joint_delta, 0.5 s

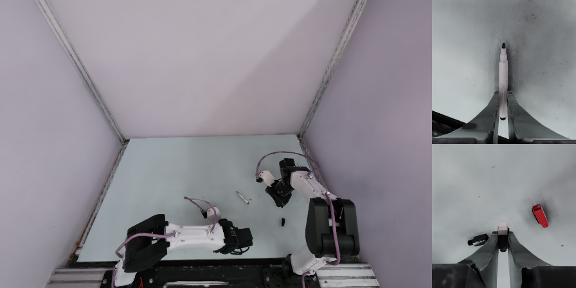R joints -4 94 60 -51 -14 -55, 278 -314 57, 11 23 -97, 78 -62 -6, 11. L joints -77 120 82 -61 -30 -102, 134 -33 18, 46 23 -86, 40 -92 -3, 8. Camera -86 -54 864, 68 2 -74, -1 -100 -3

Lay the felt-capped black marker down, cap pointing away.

R547388469519366704489 L485478563440484492492
